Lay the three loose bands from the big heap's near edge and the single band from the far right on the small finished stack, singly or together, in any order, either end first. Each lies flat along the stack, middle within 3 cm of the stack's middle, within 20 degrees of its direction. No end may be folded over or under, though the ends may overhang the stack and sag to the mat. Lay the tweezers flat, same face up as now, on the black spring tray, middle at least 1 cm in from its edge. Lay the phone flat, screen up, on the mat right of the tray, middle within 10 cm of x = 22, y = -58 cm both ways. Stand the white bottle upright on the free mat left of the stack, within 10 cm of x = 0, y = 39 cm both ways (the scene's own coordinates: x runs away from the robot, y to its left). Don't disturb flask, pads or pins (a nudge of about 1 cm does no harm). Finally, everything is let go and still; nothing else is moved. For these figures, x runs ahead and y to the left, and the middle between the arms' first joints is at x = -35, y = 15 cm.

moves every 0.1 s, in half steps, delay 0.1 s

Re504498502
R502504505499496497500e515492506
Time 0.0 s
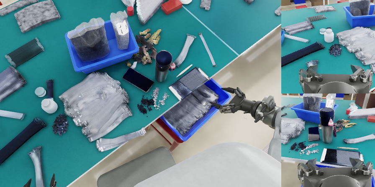C567 R580716346442559556568497573090e603697219 L401719260484558580598498520089e465676130

R502508510500492496500e532484512
R503510515500486491500e546476520
R505516516498482487500e560466527
R505518521498480487500e572454536
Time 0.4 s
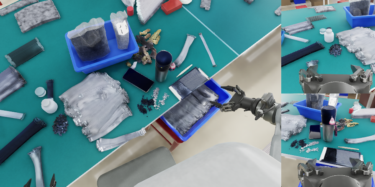C567 R580718348440562551561494579090e610693223 L401719260484558580598498520089e465676130

R506526523497478485500e579444544
R508532523494474481500e584432556
R508534524492472480500e586422568
R511540526493470478500e582410580
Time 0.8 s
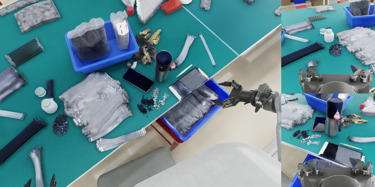C567 R581723353440569539546490588090e625681233 L401719260484558580598498520089e465676130

R514546525492468477500e577400590
R516550525488468476500e567392604
R520552526487468473500e553388614
R524552528487468473500e537384623
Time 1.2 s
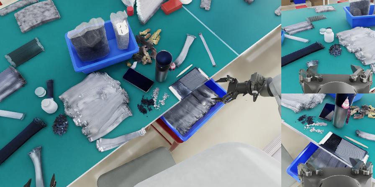C567 R584733359444580522524490597090e638661252 L401719260484558580598498520089e465676130

R527552530490470472500e519384630
R530550534491470470500e499386635
R530548534489468469500e479392643
R530544541492468469500e457398645
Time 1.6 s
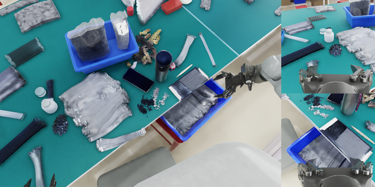C567 R590743367458591505499494600090e637638281 L401719260484558580598498520089e465676130

R526538550494470469500e439408642
R518534552494468469500e420422639
R512524563498468470500e406432631
R498516572502468471500e394446620
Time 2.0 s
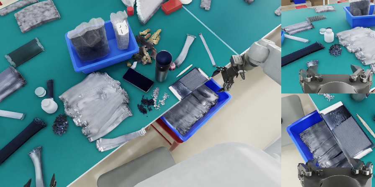C567 R592749377474596497480498598090e625624303 L401719260484558580598498520089e465676130

R485514571502468474500e386460609
R472512574503468477500e379472597
R459510573504468480500e376484584
R447508571505468482500e379492570
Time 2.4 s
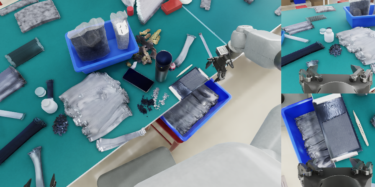C567 R587751391489599495460500592090e603618322 L401719260484558580598498520089e465676130

R437506564506468485500e386498557
R432506557507470488500e395502544
R430506547506474489500e405506534
R435506538504478493500e419510525
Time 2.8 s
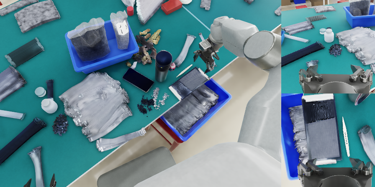C567 R574752403497600498442500582090e584618332 L401719260484558580598498520089e465676130

R442504528503482495500e434510517
R459504521503486495500e451508511
R474504511501492498500e472504506
R489502503e487502502
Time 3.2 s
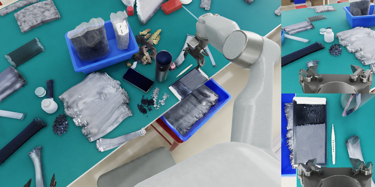C567 R565752407500600500435500576090e573619335 L401719260484558580598498520089e465676130

hold
hold
hold
hold
R490508493500498500460
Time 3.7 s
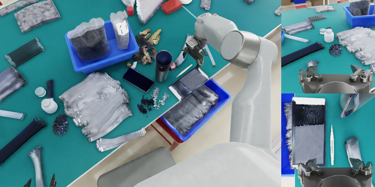C567 R565752407500600500435500576090e572619335 L401719260484558580598498520089e465676130

R482516486500498500460
R479522480500498500460
R479524480500498500462
R488524485500500500474
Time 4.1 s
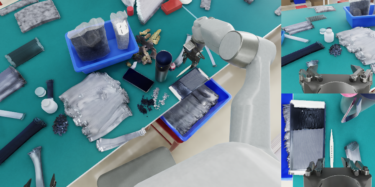C567 R561757404499600500434499575030e571620335 L401719260484558580598498520089e465676130

R495524493500500500487
R500516496
R498506499
R497500501
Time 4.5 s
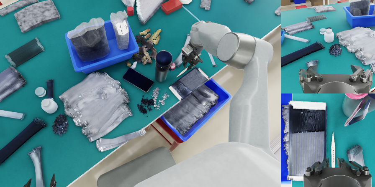C567 R561759403500600500434500575023e570621336 L401719260484558580598498520089e465676130

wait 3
R500504500
R500508500
R500510500
R500510500
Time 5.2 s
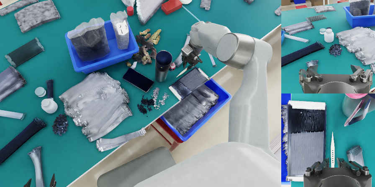C567 R560760403500600500434500575023e570622336 L401719260484558580598498520089e465676130

R500510500
R500510500
R500508500
R500508500
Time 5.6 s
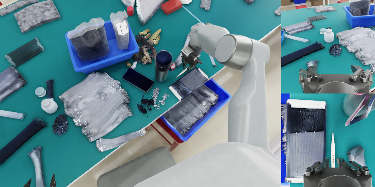C567 R561762403500600500434500575023e570623336 L401719260484558580598498520089e465676130

R499510502
R497510501
R500500500
R500500500
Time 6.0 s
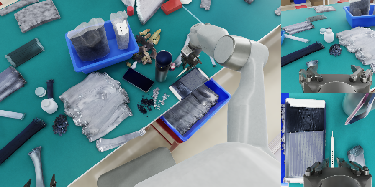C567 R560763404500600500434500575023e569624336 L401719260484558580598498520089e465676130

hold
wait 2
R501500498500500500477
R501500498500500500477
R503500499500500500487
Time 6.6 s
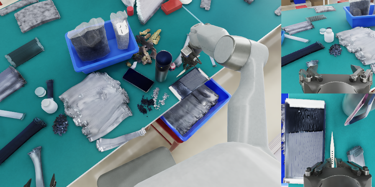C567 R560763403499600500434499575008e569624336 L401719260484558580598498520089e465676130

R502500501500500500492
R502500501500500500492
R502500501500500500492
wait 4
R500484500
R500468500
R505452487
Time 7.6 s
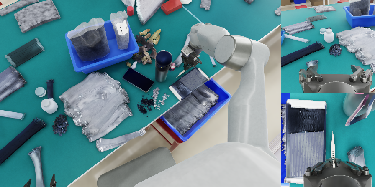C567 R561759403500600500434500575008e571619335 L401719260484558580598498520089e465676130

R509446471500502500492
R516464443500506500492
R521482425502508501492
R522498416497506501492
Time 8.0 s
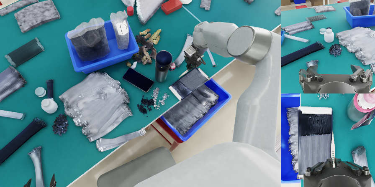C567 R565754391500600501437500577008e577609332 L401719260484558580598498520089e465676130

R518500428497506501492
R509518457
R504538475e515520501
R504538488e509528505
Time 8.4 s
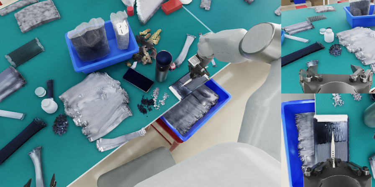C567 R567757384500600500438500579008e581606331 L401719260484558580598498520089e465676130

R500528496
R498512504
R497504501
R495500502
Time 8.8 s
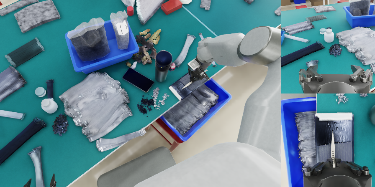C567 R567761383500600500438500579008e582610331 L401719260484558580598498520089e465676130

R495500502
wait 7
R500500500500500500533
R500500500500500500533
R500500500500500500526
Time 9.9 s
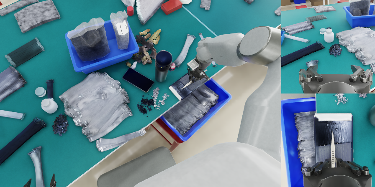C567 R567761383500600500438500579032e582610331 L401719260484558580598498520089e465676130

R500500500500500500508
hold
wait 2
R500484500
R500468500
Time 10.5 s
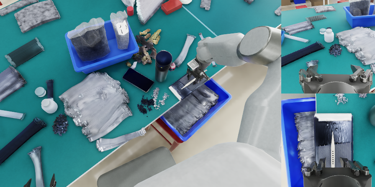C567 R566760383500600500438500579039e582608331 L401719260484558580598498520089e465676130

R493450492
R485442481
R453458457500500504500
R427480437499500506500
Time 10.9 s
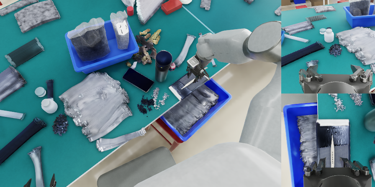C567 R560751378499600501439499579039e583601328 L401719260484558580598498520089e465676130

R406492416496500507500
R390492413496500507500
R381494417496498507500
R377500424497498505500
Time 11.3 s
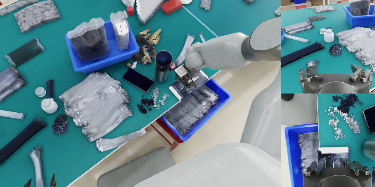C567 R542750364495600499440498580039e580597328 L401719260484558580598498520089e465676130

R373506433497498505500
R371510432496496507500e447516519
R373512437497498505500
R373514437495498504500
